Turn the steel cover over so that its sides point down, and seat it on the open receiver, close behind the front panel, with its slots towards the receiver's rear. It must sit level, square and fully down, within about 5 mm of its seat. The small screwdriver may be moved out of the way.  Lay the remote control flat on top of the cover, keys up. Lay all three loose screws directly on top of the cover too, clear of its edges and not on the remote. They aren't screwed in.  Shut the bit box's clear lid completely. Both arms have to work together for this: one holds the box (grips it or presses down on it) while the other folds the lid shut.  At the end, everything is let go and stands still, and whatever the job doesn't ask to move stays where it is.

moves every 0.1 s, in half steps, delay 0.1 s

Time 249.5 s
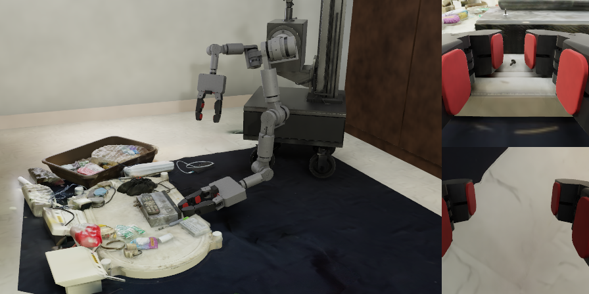C520 R477697924487595473409499541106e550598984 L455734687412520457457505590040e555644742 E500548

hold
hold
hold
L499500498
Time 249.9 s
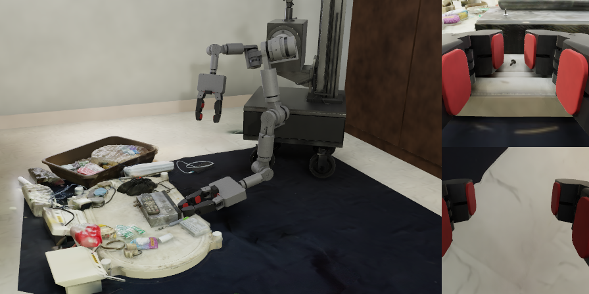C520 R477697924487595473409499541106e550598984 L455734687412520457457505590042e555644742 E500548

L497498497
L498500499
hold
hold
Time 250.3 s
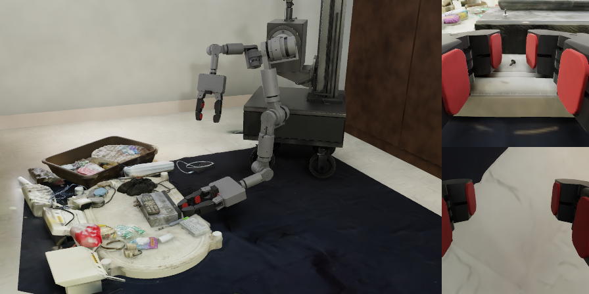C520 R477697924487595473409499541106e550598984 L455734687412520457458505590041e555644742 E500548

hold
hold
hold
hold
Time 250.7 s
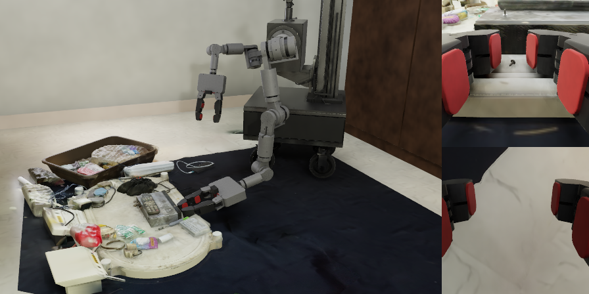C520 R477697924487595473409499541106e550598984 L455734687412520458458505590040e555644742 E500548

hold
hold
hold
hold
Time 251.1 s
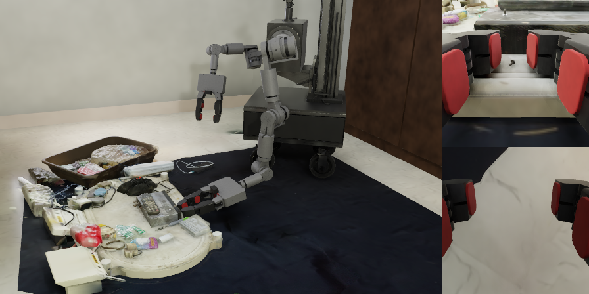C520 R477697924487595473409499541106e550598984 L455734687412520458458505590041e555644742 E500548

hold
hold
hold
hold
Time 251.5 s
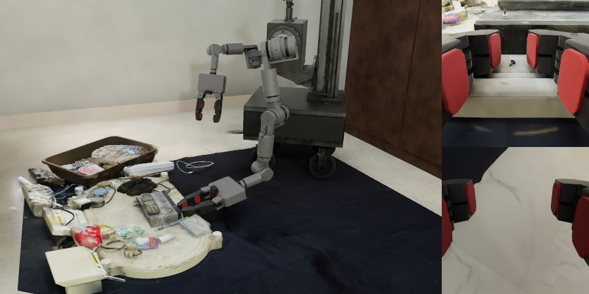C520 R477697924487595473409499541106e550598984 L455734687412520458458505590041e555644742 E500548

hold
hold
hold
hold
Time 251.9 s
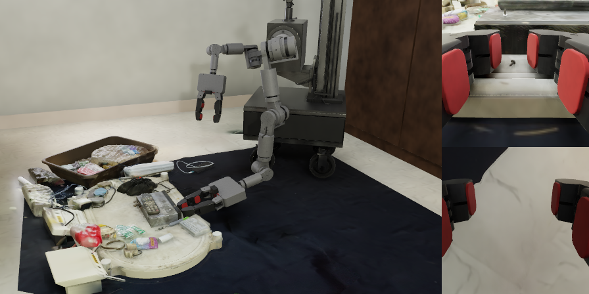C520 R477697924487595473409499541106e550598984 L455734687412520458458505590038e555644742 E500548

hold
L500502500500500500506
hold
hold
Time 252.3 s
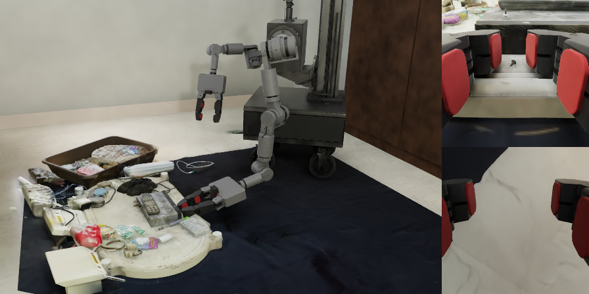C520 R477697924487595473409499541106e550598984 L455734686412520457457505590034e555644742 E500548

L500502500500500500505
hold
hold
L500502500500500500505
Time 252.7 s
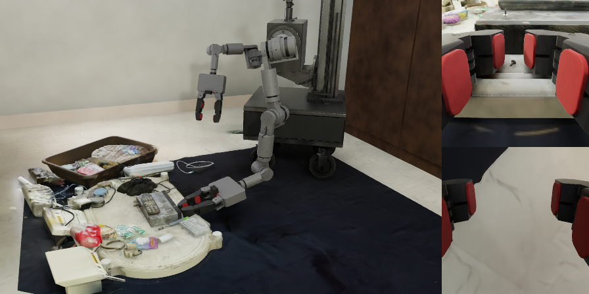C520 R477697924487595473409499541106e550598984 L455734686412520457457505590042e555644742 E500548

hold
hold
hold
hold
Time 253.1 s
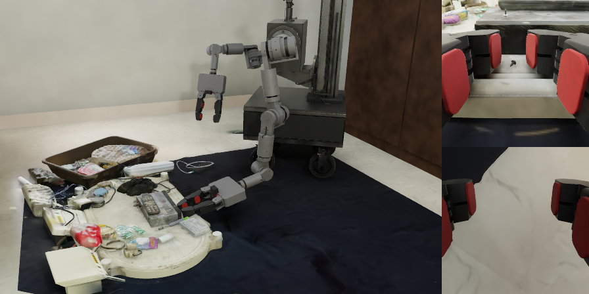C520 R477697924487595473409499541106e550598984 L455734686412520458458505590040e555644742 E500548

hold
hold
hold
hold
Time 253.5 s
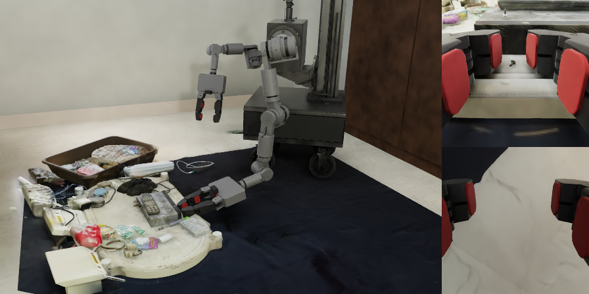C520 R477697924487595473409499541106e550598984 L455734686412520458458504590039e555644742 E500548

hold
hold
hold
hold
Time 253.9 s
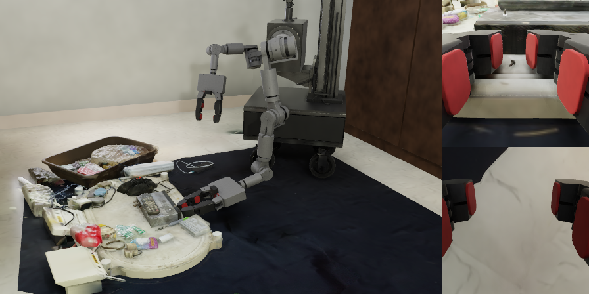C520 R477697924487595473409499541106e550598984 L455734686412520458458505590040e555644742 E500548

hold
L500500500498500501466
L500500500498500501468
hold
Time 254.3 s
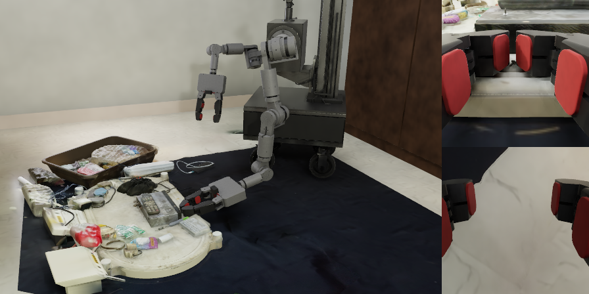C520 R477697924487595473409499541106e550598984 L455734686412520457458505590002e555644742 E500548

L500502500
hold
hold
hold
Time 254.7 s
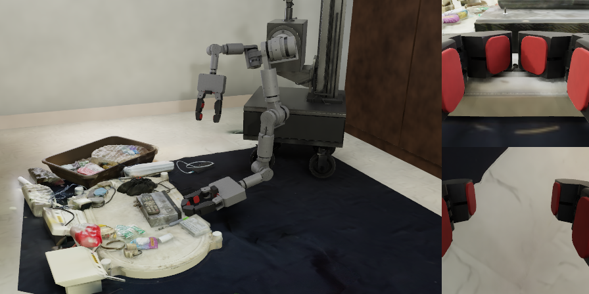C520 R477697924487595473409499541106e550598984 L455735686412520457458505590002e555643742 E500548

hold
L500496500
L500492500
L500488500
L502484501
L502476501
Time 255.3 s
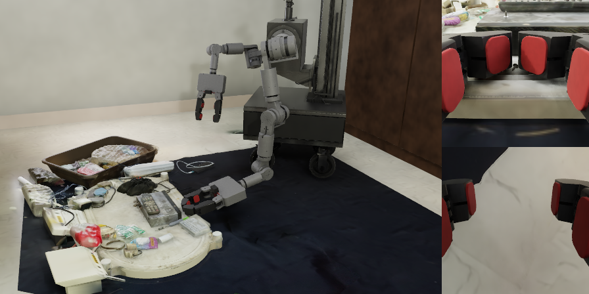C520 R477697924487595473409499541106e551597984 L455733686412519457458505590002e555642742 E500548

L502476499
L500482500
R500506500 L501496502e499488498
R500506500
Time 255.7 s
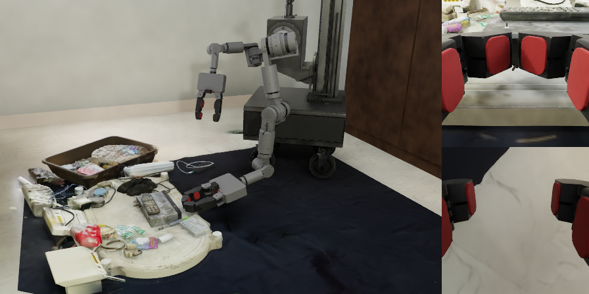C520 R477696923487595472409500541106e551595984 L456729687412520457458505590002e556639742 E500548

R500508500
R500508500
R500506500
hold
